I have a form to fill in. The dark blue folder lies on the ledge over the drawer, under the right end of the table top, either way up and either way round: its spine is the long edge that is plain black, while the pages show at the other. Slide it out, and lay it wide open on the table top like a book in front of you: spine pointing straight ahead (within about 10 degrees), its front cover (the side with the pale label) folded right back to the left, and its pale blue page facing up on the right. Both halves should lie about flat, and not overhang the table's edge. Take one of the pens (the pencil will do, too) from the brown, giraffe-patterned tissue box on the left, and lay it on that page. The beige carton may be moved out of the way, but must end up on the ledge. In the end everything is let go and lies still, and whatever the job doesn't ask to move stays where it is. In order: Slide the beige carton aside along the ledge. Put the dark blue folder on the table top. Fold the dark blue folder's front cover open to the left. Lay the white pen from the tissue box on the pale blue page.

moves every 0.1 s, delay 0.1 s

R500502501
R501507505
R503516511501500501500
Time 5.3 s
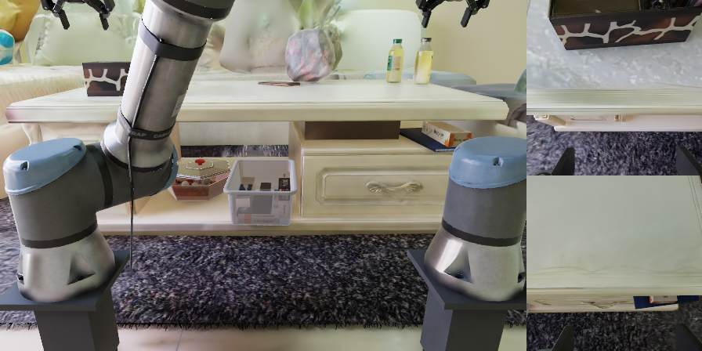C519 R606490487500587550600500500087 L399490484497588548600503502088

R505527518
R509538524503500502500
R513549528504500502500
R518559530505500502500
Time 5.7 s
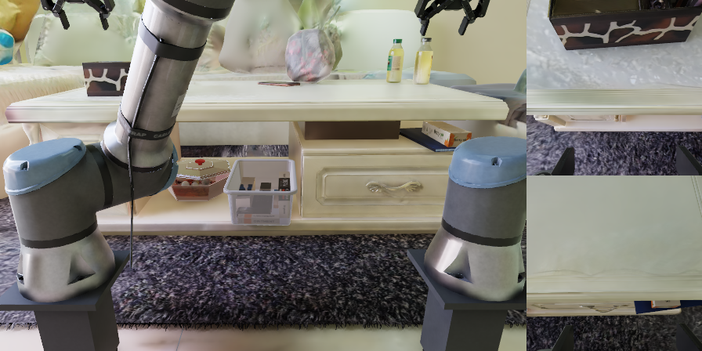C519 R607496490499586551600501500087 L399490484497588548600503502088

R524568529505500502500
R529575525506500502500
R535579518507500502500
R539582510508500501500
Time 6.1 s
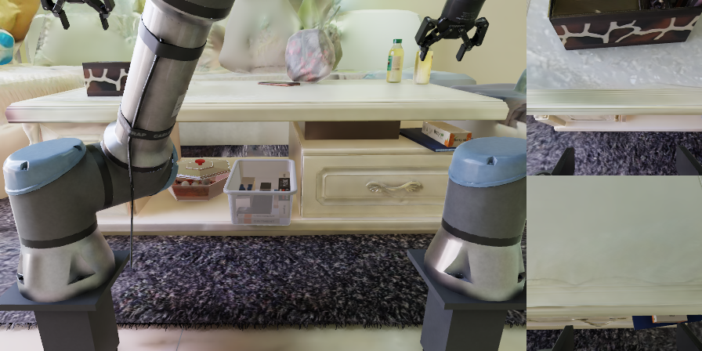C519 R612511498498584554600503500087 L399490484497588548600503502088

R542582501508500500500
R543580491508500500500
R542576482509500499500
R540570474509500499500
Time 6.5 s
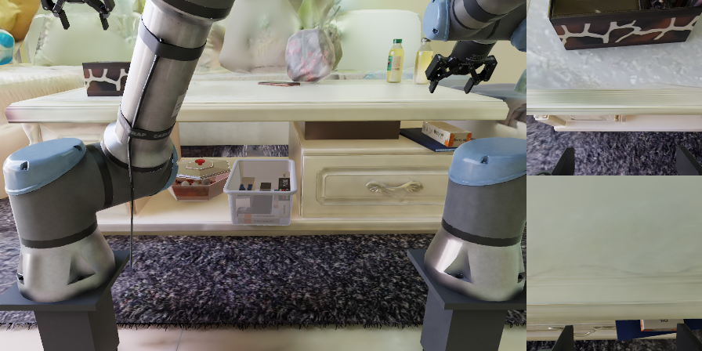C519 R621531499497580560600503501087 L399490484497588548600503502088

R536563468509500498500
R531555464508500498500
R526547463507500498500
R521538465506500498500
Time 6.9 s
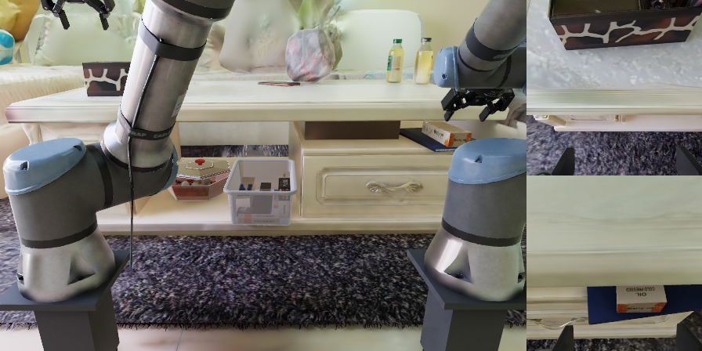C519 R630547493498576565600502501087 L399490484497588548600503502088

R516529470505500498500
R511520477504500498500
R507513485
R504507491
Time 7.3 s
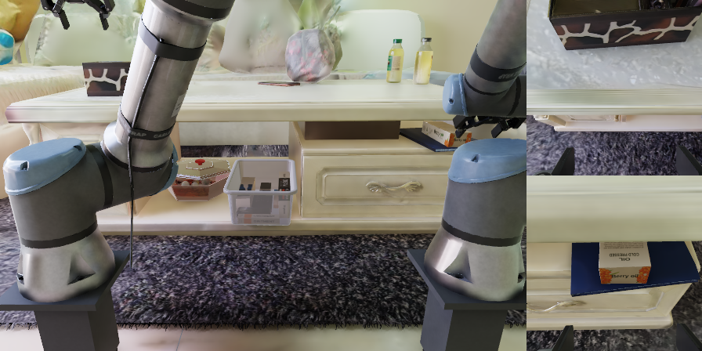C519 R635554485499573569600501501087 L399490484497588548600503502088

R502504495
R501502498
hold
hold
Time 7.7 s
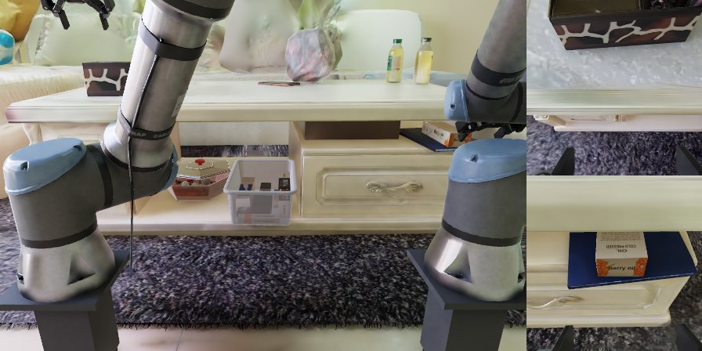C519 R635556484499572570600500501087 L399490484497588548600503502088

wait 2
R500500501
R500499505501500500500
R501498510503500500500
R502497517505500500500
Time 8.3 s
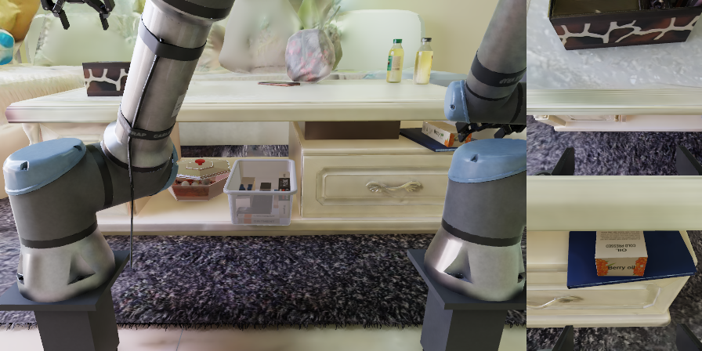C519 R635556484499572570600500501087 L399490484497588548600503502088

R503496525507501500500
R504495531509501500500
R504496536511501500500
R504497539513501500500
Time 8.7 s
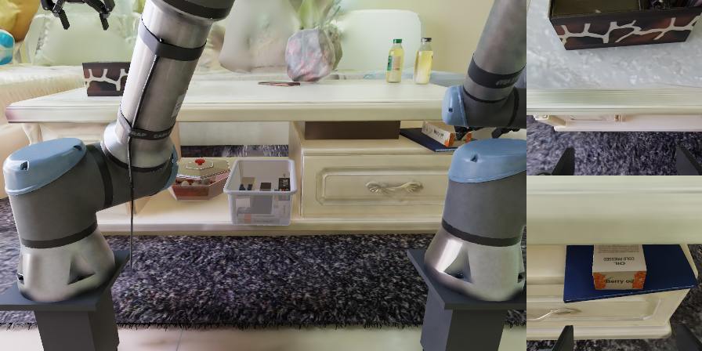C519 R636555489500568573600500500087 L399490484497588548600503502088

R504498540514500500500
R503500540516500500500
R502502539516500500500
R502504536517500500500
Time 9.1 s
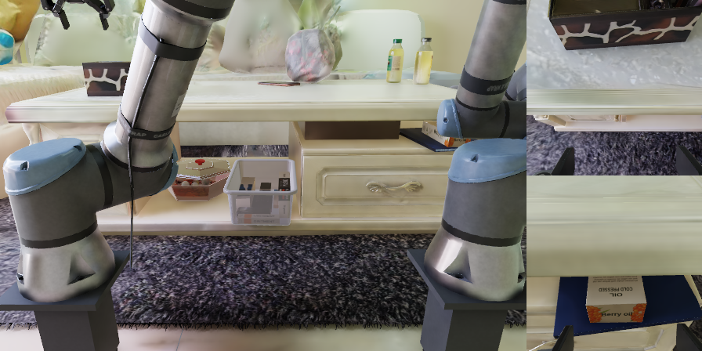C519 R637555498500559581600500500087 L399490484497588548600503502088

R500505533517500500500
R499507528517500500500
R498508523516500500500
R497510518516500500500
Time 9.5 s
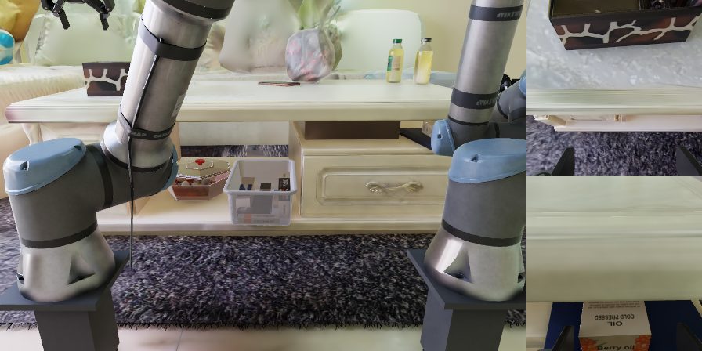C519 R637556506500547588600500500087 L399490484497588548600503502088

R497510513515499500500
R496510509514499500500
R496509506512499500500
R496508503510499500500
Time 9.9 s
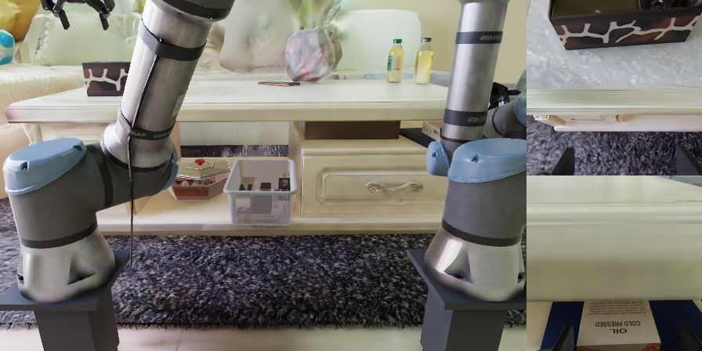C519 R637559510500536593600500500087 L399490484497588548600503502088

R497507501508500500500
R497505500506500500500
R498503500504500500500
R499502501
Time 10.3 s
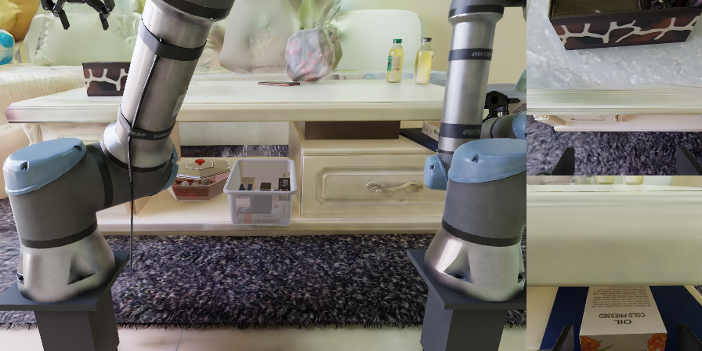C519 R636561510499529596600500501087 L399490484497588548600503502088

hold
hold
hold
hold
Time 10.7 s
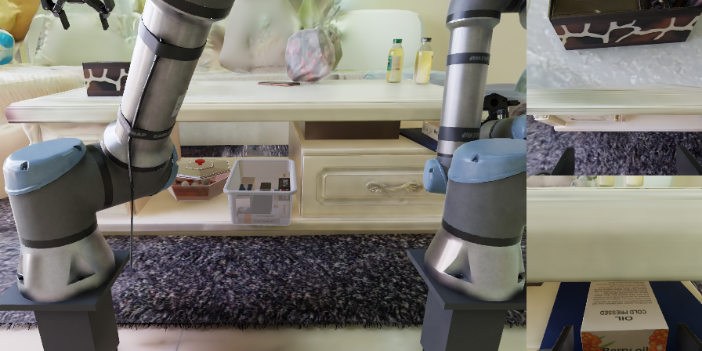C519 R636561510499528596600500501087 L399490484497588548600503502088

hold
R500499500500500500460
R500499500500500500460
R500499500500500500460
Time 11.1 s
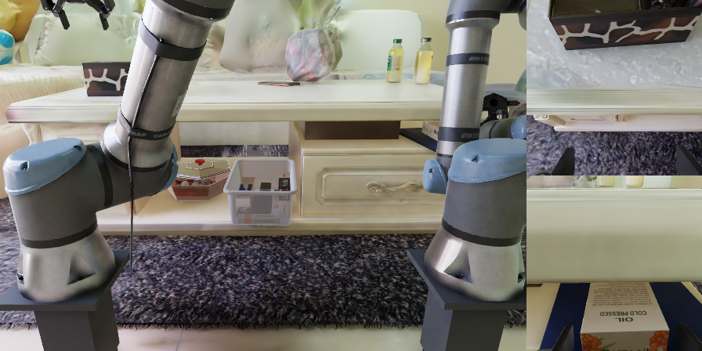C519 R636561510499528596600500501087 L399490484497588548600503502088

hold
R500500500500500500460
R500500499500500500460
R500500499500500500460
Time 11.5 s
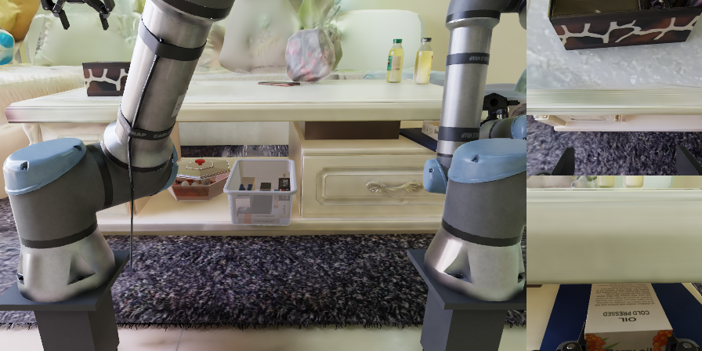C519 R636561510499528596600500501058 L399490484497588548600503502088

R500500499500500500460
R499496495500499500460
R499493492
R499493486500494500490
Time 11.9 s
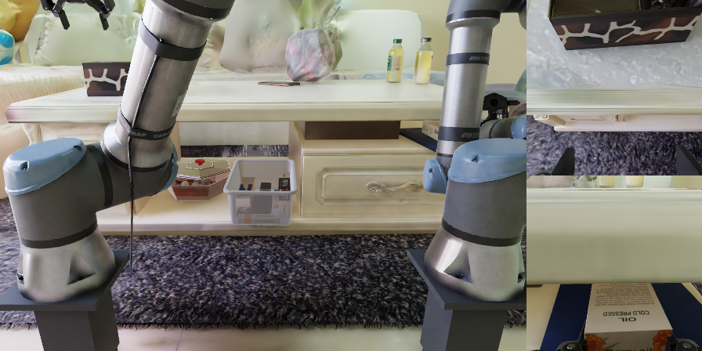C519 R636561510499528596600500501058 L399490484497588548600503502088

R498494482500490500490
R497496480500487500490
R496498478500484500490
R494498479500482500490
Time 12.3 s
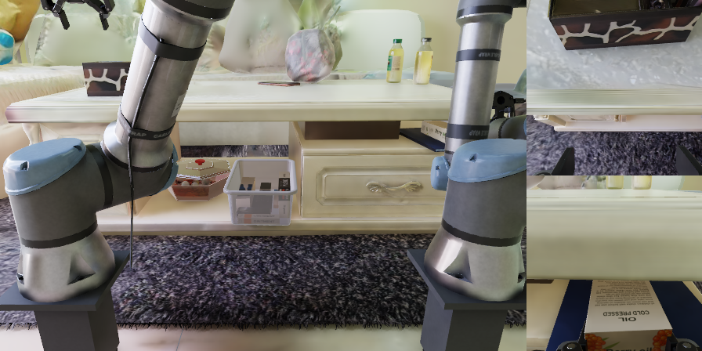C519 R635559506493528596600500508058 L399490484497588548600503502088

R493499479500481500490
R490499481501480500490
R488499482501480500490
R484499485501479500490
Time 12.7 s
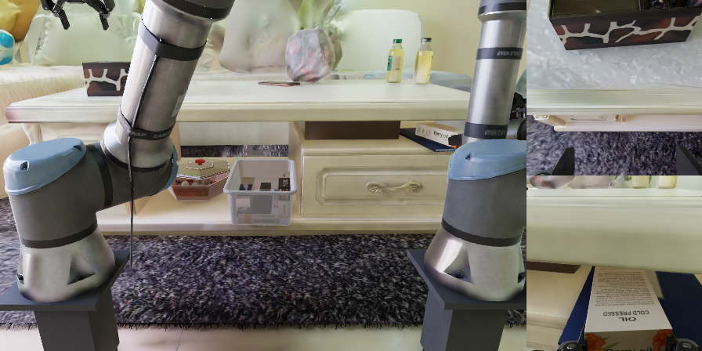C519 R633559501478528593597500523058 L399490484497588548600503502088

R482499486501478500490
R480499489500478500490
R479498491500478500490
R478498494500479500490
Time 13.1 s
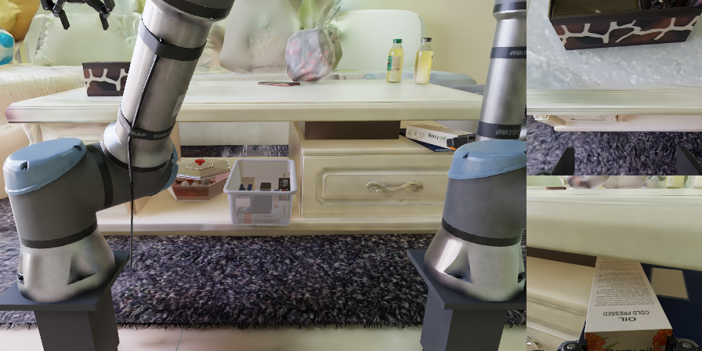C519 R629559498461528588592500540058 L399490484497588548600503502088

R478498496501480500490
R478498499501482500490
R478499501501483500490
R477499504501484500490
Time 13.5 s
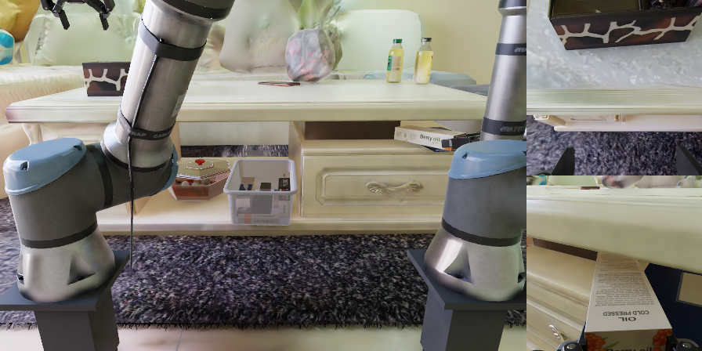C519 R624559497447528580584500555058 L399490484497588548600503502088

R477499505500485500490
R476499507500486500490
R476499507500486500490
R477499508500487500490
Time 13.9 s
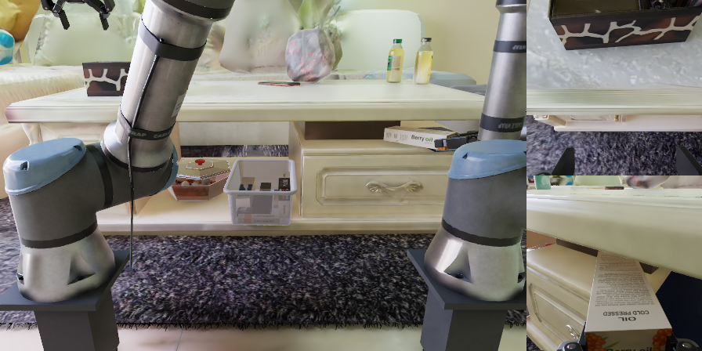C519 R618559497438528573576500565058 L399490484497588548600503502088

R477499508500487500490
R477500508501489500490
R477500508501490500490
R477501508501491500490
